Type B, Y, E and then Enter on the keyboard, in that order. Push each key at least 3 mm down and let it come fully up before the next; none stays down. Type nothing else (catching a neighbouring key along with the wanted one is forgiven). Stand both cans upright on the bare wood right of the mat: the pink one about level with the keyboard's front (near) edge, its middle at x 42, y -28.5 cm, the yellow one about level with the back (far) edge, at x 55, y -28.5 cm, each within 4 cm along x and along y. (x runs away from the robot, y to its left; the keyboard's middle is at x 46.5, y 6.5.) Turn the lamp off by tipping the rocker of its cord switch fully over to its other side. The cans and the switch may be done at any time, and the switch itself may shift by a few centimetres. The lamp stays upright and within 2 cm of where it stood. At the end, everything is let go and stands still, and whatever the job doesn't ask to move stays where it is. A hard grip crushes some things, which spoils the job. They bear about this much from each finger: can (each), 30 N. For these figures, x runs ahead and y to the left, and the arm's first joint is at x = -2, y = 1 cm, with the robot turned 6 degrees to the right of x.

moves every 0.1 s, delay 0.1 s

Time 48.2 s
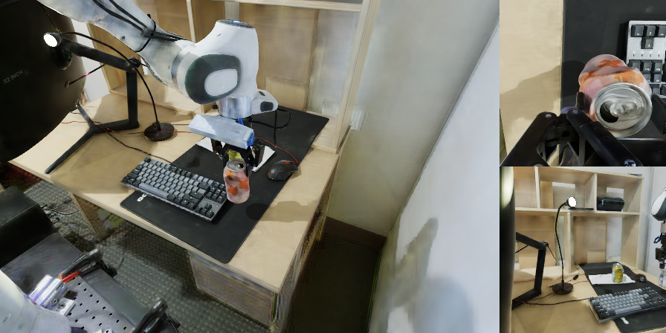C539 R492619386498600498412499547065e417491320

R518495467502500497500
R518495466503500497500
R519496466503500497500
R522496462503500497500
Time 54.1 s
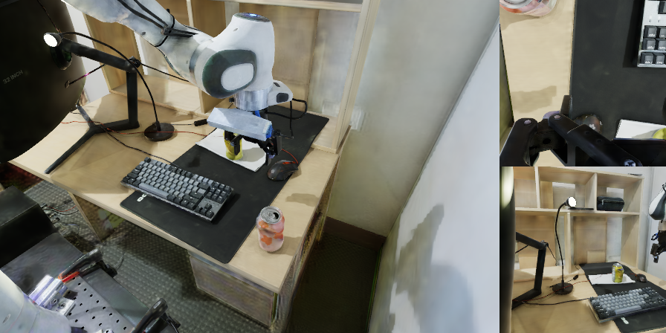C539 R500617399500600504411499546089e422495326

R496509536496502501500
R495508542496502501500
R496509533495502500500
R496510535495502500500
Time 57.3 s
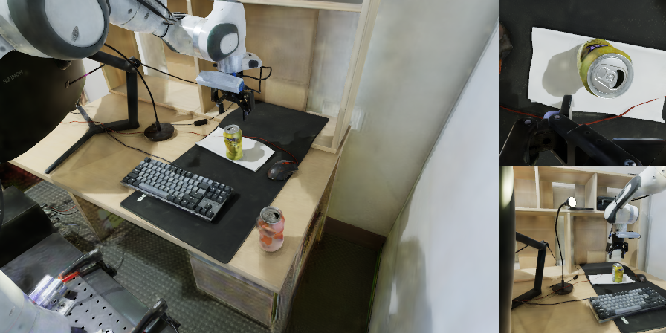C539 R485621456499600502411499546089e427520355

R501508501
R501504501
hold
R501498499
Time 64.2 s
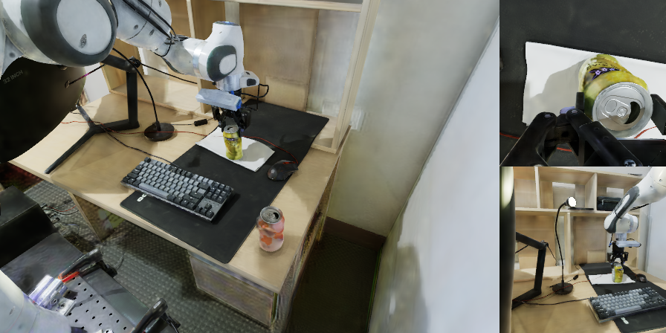C539 R483633454500600500412500548066e427522357

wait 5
R500496500
R500491500
R500481500
R500471500
R500463499
R500459498
R500469498
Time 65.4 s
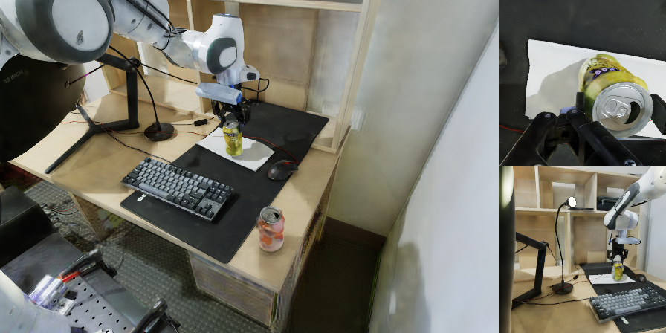C539 R484626454499600500412500547066e426521356

R500480497
R500490497
R500496498
R500497498
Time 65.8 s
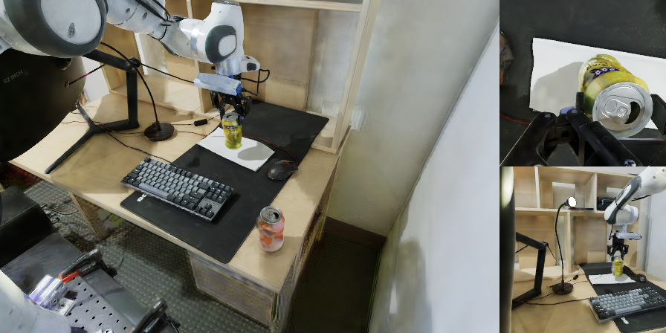C539 R483622454499600500412499547066e426518355

R500497498
R500497498
R500497498
R500497498
R500497498
R501498498
R501500498
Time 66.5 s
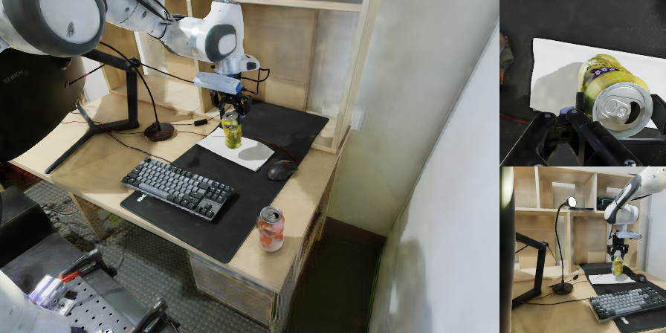C539 R483621454499600500412499547066e426518354

R501501498
R501501498
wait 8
R507500488500495500500
R515500475500491500500
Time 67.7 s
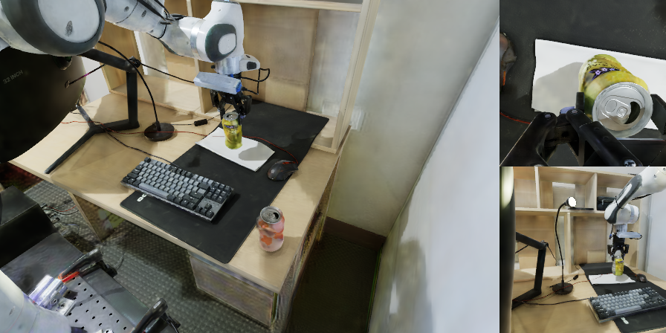C539 R484621453500600499412500547066e426517354

R515500476501491500500
R520499470501489500500
R521499468502487500500
R522499464502484500500
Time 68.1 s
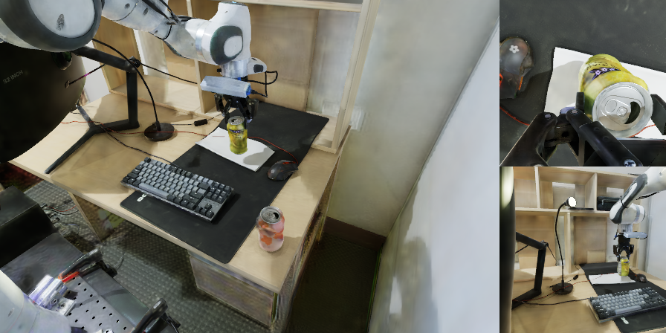C539 R490621444499600498408500538066e427515350

R516499474502488499500
R516499473502487499500
R516499472502486499500
R519499468503484500500
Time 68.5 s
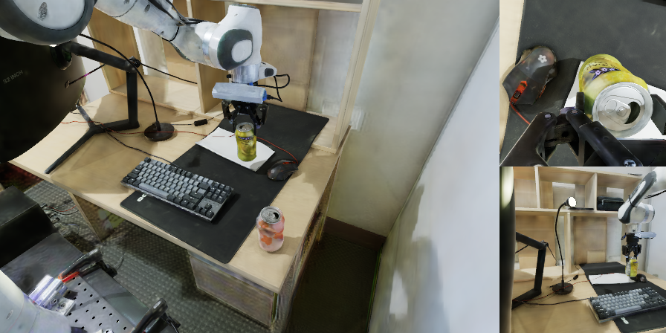C539 R496621434500600497404501527066e429511346

R516499475503488500500
R517498474503487500500
R518498473503486500500
R521498469503484500500
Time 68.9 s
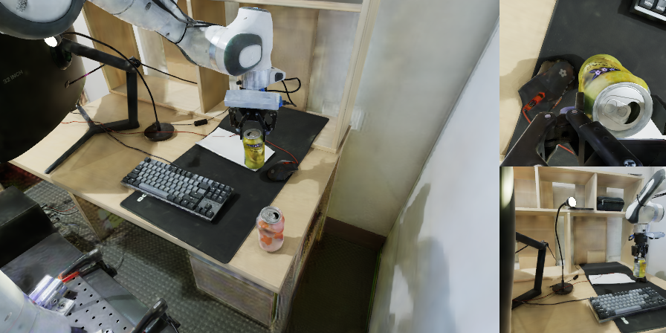C539 R502620424499600497401500514066e431508341

R517498477503488499500
R518498475503488499500
R519498474503486499500
R521498470502484499500
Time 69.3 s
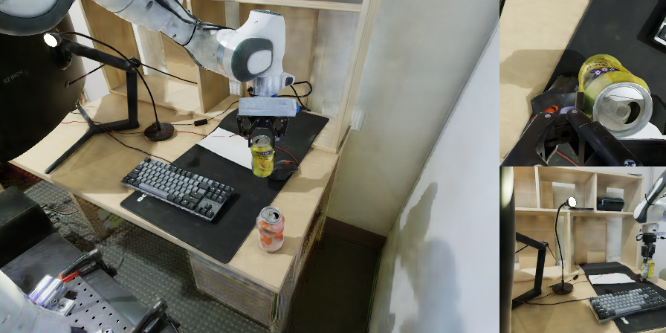C539 R509620414499600498400499502066e432506337

R518498478502487499500
R519498476503487499500
R521498475503486499500
R524499470503484499500
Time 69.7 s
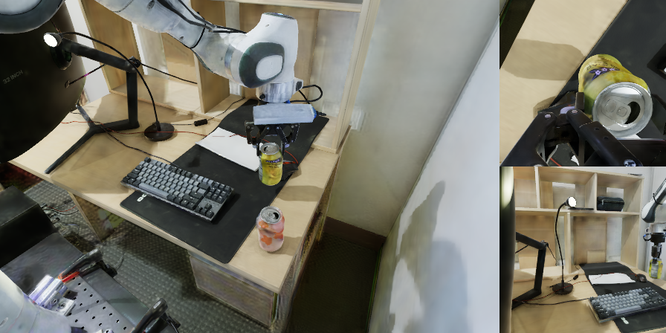C539 R514620405499600497400499491066e433505334

R519499478503488499500
R520504478503489499500
R520510478503488499500
R521514476503488499500
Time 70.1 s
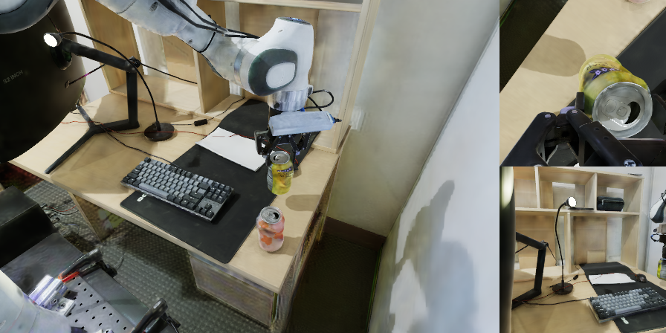C539 R520621396499600498402498480066e435504330

R518513482503490499500
R515517490503493499500
R511521499503496499500
R509524505503497499500
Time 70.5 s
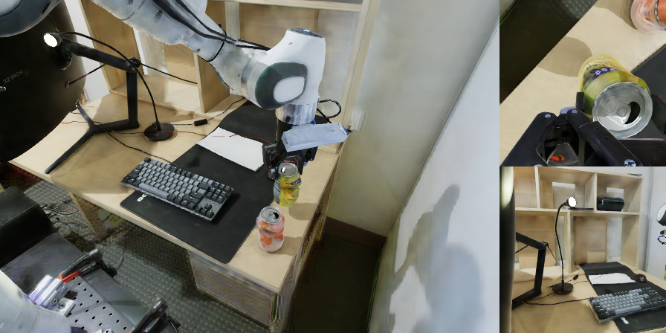C539 R524624388499600498404498472066e437504328

R509524507502498499500
R510522507502499499500
R511519507503499498500
R512516507503499498500
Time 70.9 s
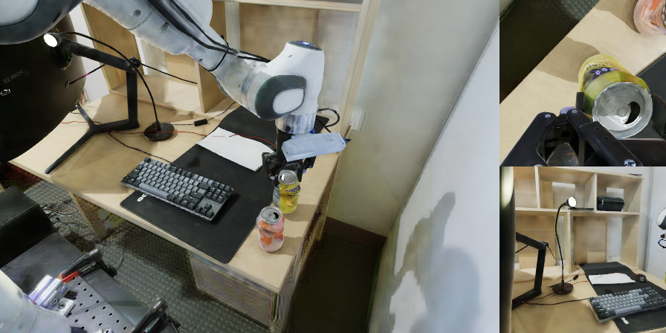C539 R524629387498600497404498471066e439506329

R512515506503499498500
R511515506503499499500
R511515506
R510512507
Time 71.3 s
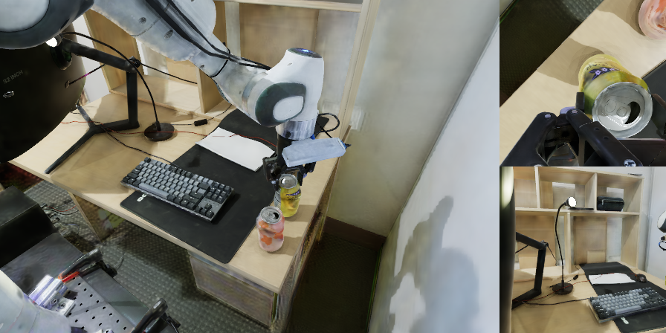C539 R524633386499600498404498471066e440507329

R510509508503499499500
R509507509503499499500
R509505509503499499500
R509505509503499499500
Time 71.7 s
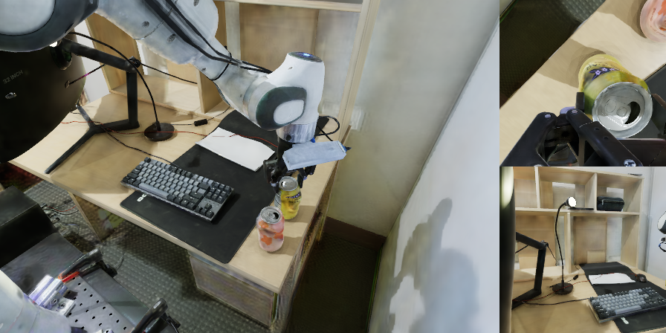C539 R525634386499600498404499470066e441507330

R508505508
R507504507
R505502505
R503502504
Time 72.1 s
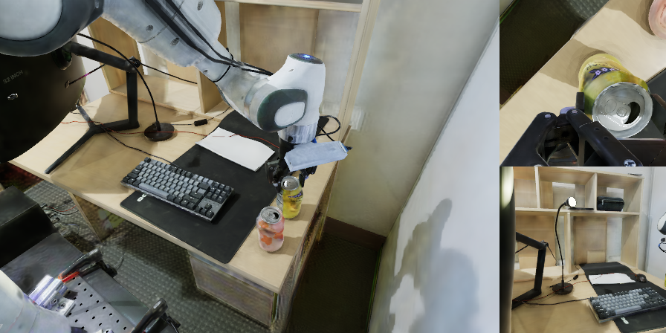C539 R526634387500600500405500470066e442508330

R501502502
R500502501
R499502500
R498502500
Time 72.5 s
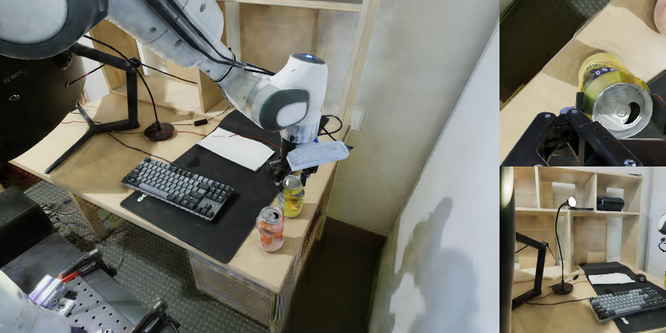C539 R527634388500600500405500470066e442509330

R498502500
R498502500499500500523
R498502500499500500523
R498502500499500500521
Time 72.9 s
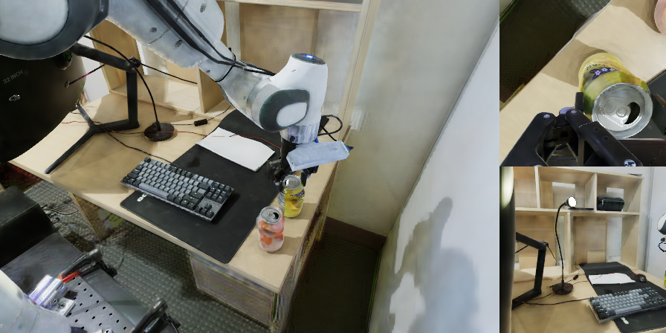C539 R527635388500600500405500470077e442509330

R500498500500500500512
R502494500
R502493500
R501494500
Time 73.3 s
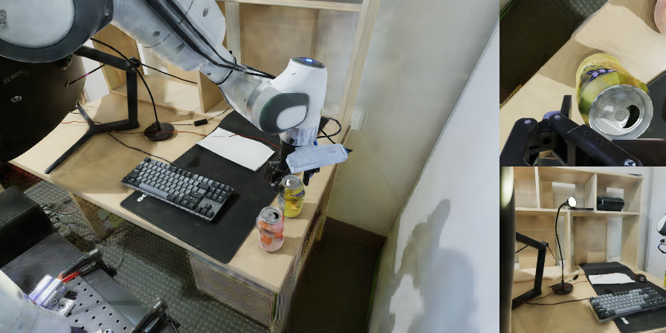C539 R527636388499600500405499470088e443510330

R499496499
R498497498
R498497498
R498497498
R497497497
R498482499
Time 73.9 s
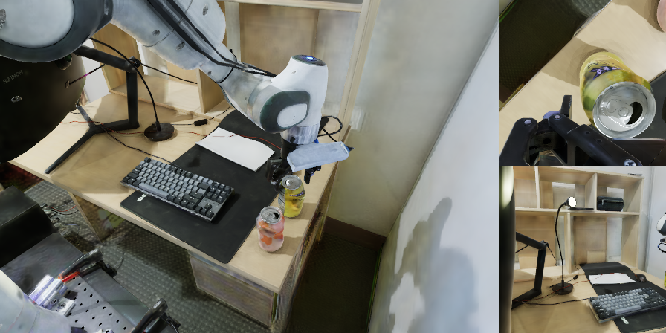C539 R527635389500600500405500470088e442509330

R498467500
R490456514501494499500
R482451528503487498500
R474466539504483498500
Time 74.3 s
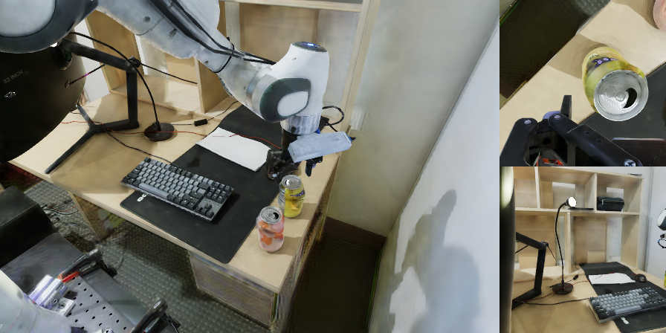C539 R527625392502600503406503466088e439506329

R469483542504482498500
R468498539503483498500
R477506526502487498500
R480507527503488497500
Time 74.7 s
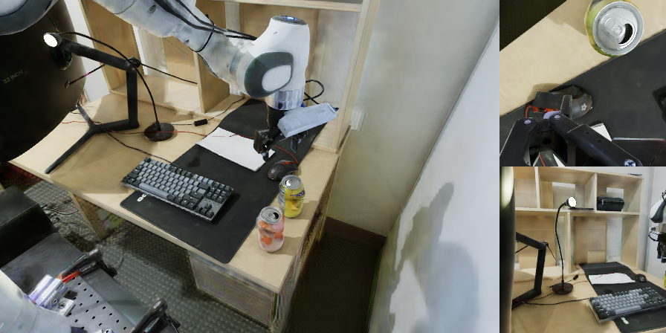C539 R518620405503600507413505451088e435503329

R481506529503487496500
R479505535504485495500
R483505528503488496500
R482505530503488496500
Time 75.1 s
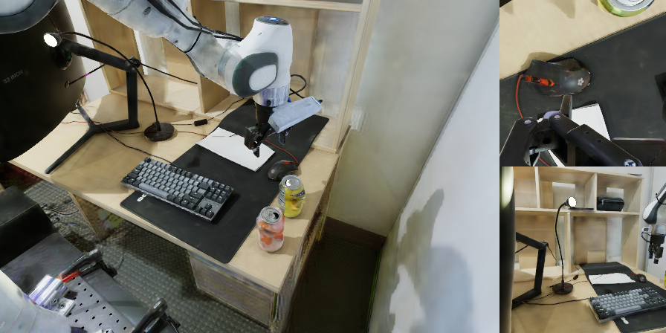C539 R511621414504599511420510441088e433503331

R482506531503487495500
R480506536503485494500
R485507529502488495500
R485508531502487494500
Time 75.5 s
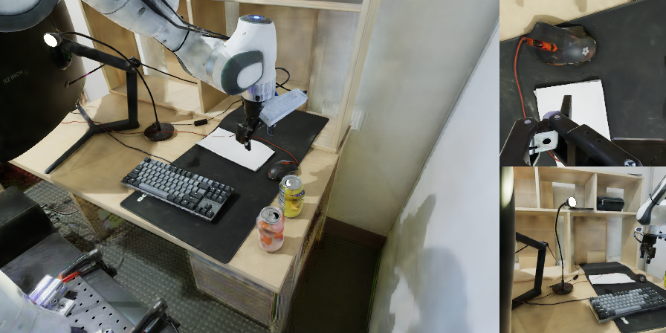C539 R505620422505599514427514433088e432503333

R485509533502486494500
R483510538503485493500
R487510531502488495500
R486511533502488494500
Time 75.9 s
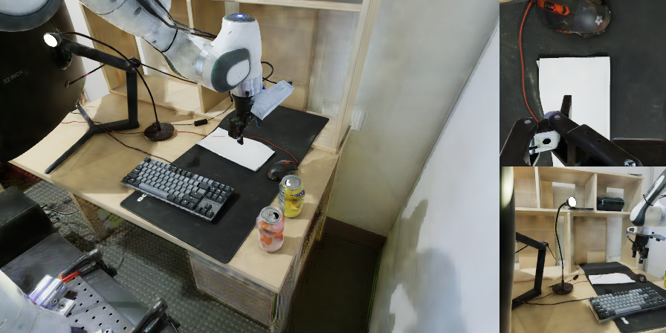C539 R498621433508598518438519424088e430504335

R486511536502486494500
R484511542503485493500
R488510535502488494500
R488511538502488494500
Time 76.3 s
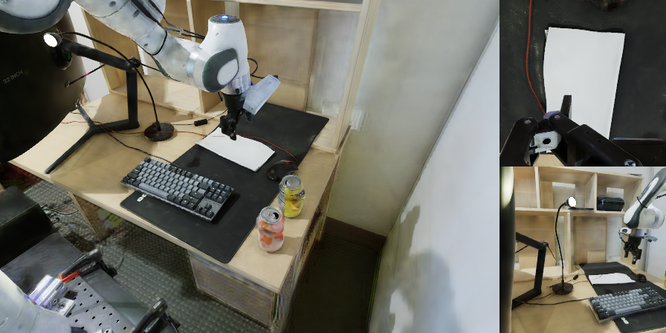C539 R491622441510597522449524418088e429505338

R488511540503487493500
R486512546503485493500
R490512538503488494500
R489513540502488494500
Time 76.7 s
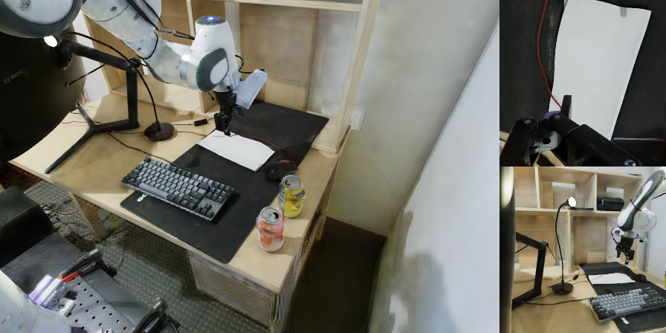C539 R485623451512596525460528413088e429507342

R488514542503487493500
R485514547503485492500
R489514539503488494500
R488515540502488494500
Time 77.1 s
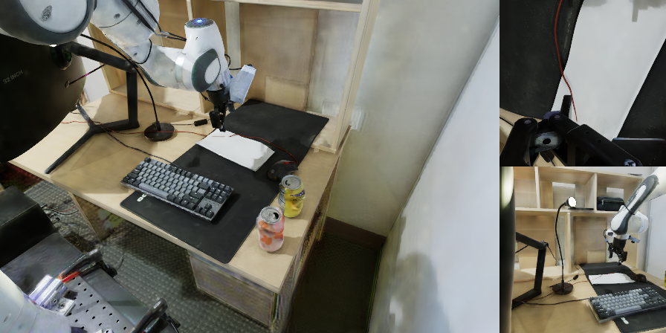C539 R479625460514595529473532409088e428511346

R488516542502487493500
R485516547503485492500
R489515540503488493500
R488517541503488493500
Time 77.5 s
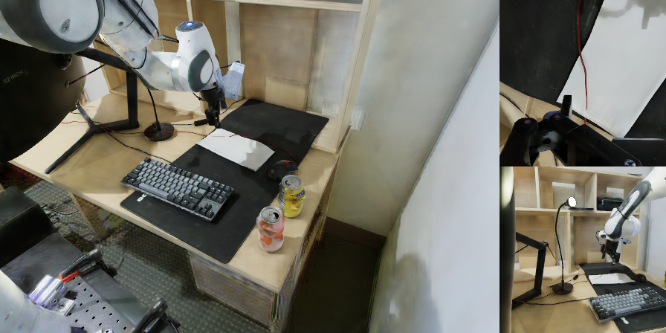C539 R472627470515593532486535407088e427515351

R488518542502488492500
R486520546502486491500
R490518539502489492500
R489520541502489492500
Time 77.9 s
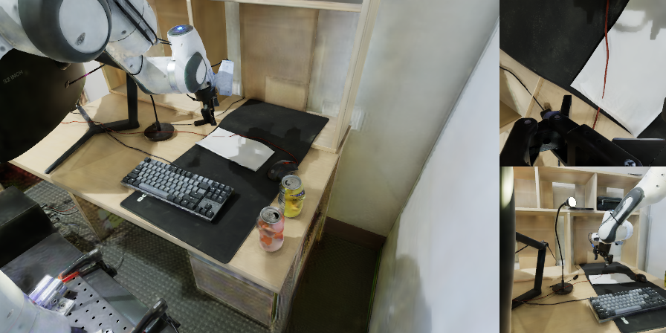C539 R467629478517592535497536407088e426519355

R489520542503488491500
R487522547503486490500
R491520539503489492500
R489522540502489492500
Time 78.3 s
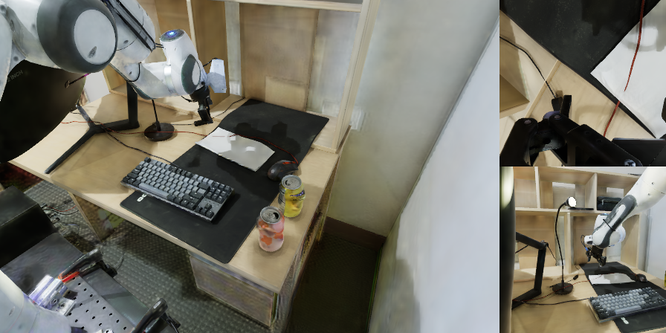C539 R460633489519590539512538408088e424526361

R489522542502488491500
R488523545502487490500
R490521539502489491500
R491522536502490492500
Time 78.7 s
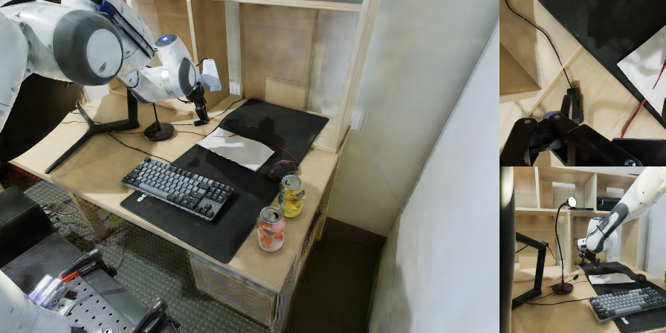C539 R455636498520588542524538411088e421533366

R494520532502492492500
R496519529502492493500
R497517526502493493500
R498516522502494494500
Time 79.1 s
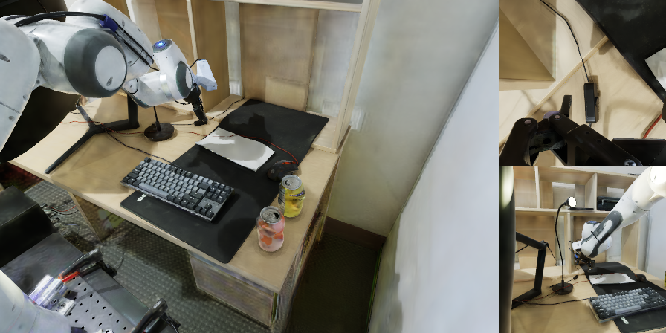C539 R451639504521587545533537413088e420540369

R499515519501495495500
R499514517501496495500
R499514516501496495500
R499514515501497495500
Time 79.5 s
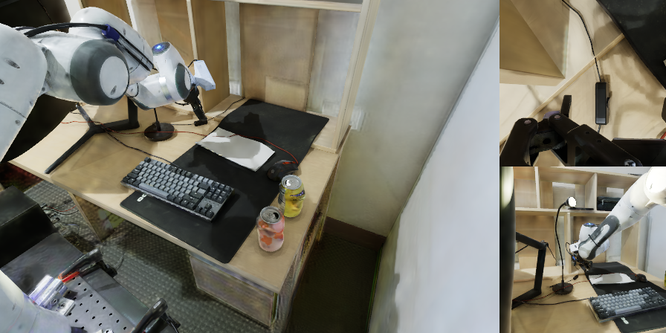C539 R450641508522586547537537415088e418544371

R499514514501497496500
R500513511500497496500
R502512508500498497500
R503511506500499497500
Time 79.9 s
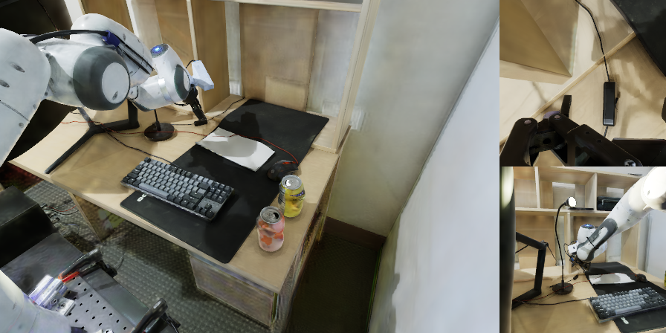C539 R449641510522585548539537416088e418547372

R504510505
R503510504
R503510503
R502509503
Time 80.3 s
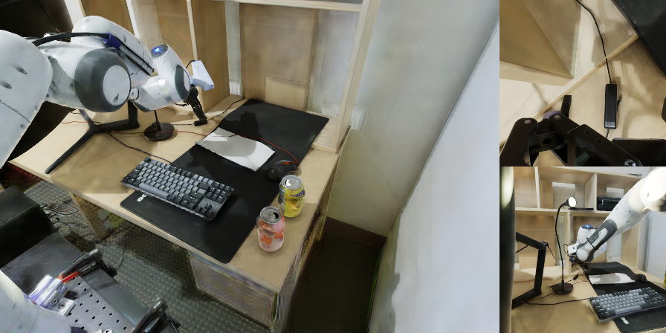C539 R449642511523584548541537416088e418548372

R501507502
R501503502
hold
hold
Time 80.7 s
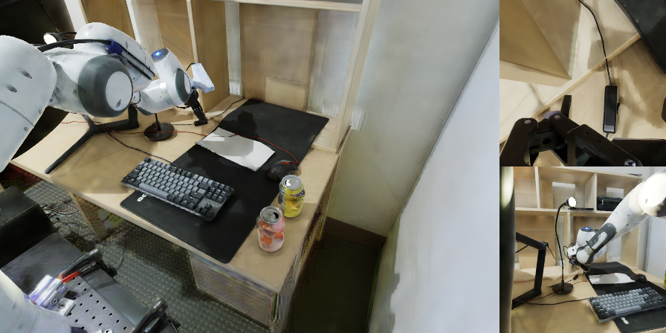C539 R449645512524584548542536417088e418551373

R500498499
R500499498
R499500498
R499500498
